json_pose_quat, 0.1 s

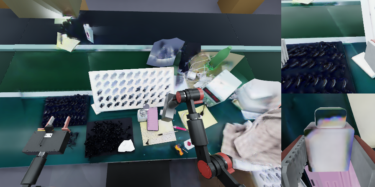R 507 -150 46, 0 0 -100, -97 26 0, 36. L 438 413 178, 93 2 -37, 1 -100 -3, 70. Base. Head 0 54. Camera 339 37 784, 37 -4 -93, 0 -100 5
{"right": {"position": [0.507, -0.150, 0.046], "rotation": [0.001, 0.609, -0.793, 0.000], "gripper": 0.036}, "left": {"position": [0.438, 0.413, 0.178], "rotation": [0.014, -0.828, 0.002, -0.560], "gripper": 0.070}, "base": [0.000, 0.000, 0.000], "head": [0.000, 0.948]}

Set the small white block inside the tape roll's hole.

{"right": {"position": [0.506, -0.149, 0.057], "rotation": [0.000, 0.609, -0.793, -0.001], "gripper": 0.026}, "head": [0.000, 0.945]}
